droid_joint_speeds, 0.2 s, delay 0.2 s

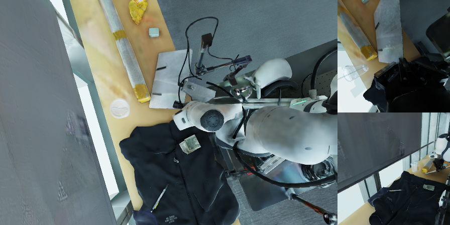R joints 17 36 -34 -140 -1 180 -64, 466 -229 117, 8 -36 -93, -81 52 -27, 11. Camera 588 -75 1076, -5 -15 -99, -95 32 0

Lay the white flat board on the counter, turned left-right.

[-0.41, 0.13, 0.13, -0.02, -0.28, 0.31, -0.21, 1.00]
